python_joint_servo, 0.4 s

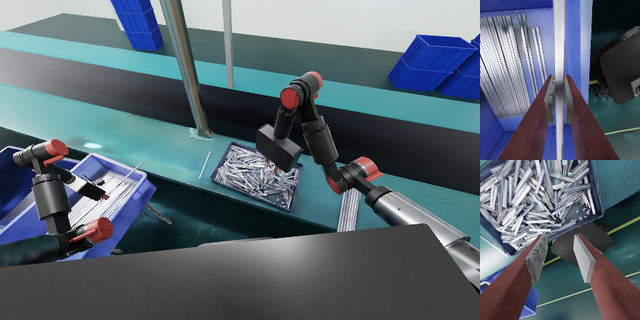R joints 155 -96 -115 -77 30 137 94, 421 -152 232, 0 0 -100, -81 -58 0, 30. L joints -114 -83 69 -87 -2 113 52, 445 557 68, 2 -9 -100, -52 -85 6, 8. Torso joints 567. Base. Head -6 54. Camera 106 -7 743, 58 -5 -81, -9 -100 0
right.servo_j([2.700, -1.682, -2.005, -1.352, 0.522, 2.385, 1.638])
right.gripper.move(0.030)
left.servo_j([-1.997, -1.456, 1.207, -1.516, -0.041, 1.969, 0.910])
left.gripper.move(0.008)
torso.move(0.567)
base.move(0.000, 0.000, 0.000)
head.move(-0.098, 0.948)

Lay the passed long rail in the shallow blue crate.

left.servo_j([-2.005, -1.356, 0.963, -1.511, -0.027, 1.957, 1.107])
left.gripper.move(0.000)
head.move(-0.098, 0.946)
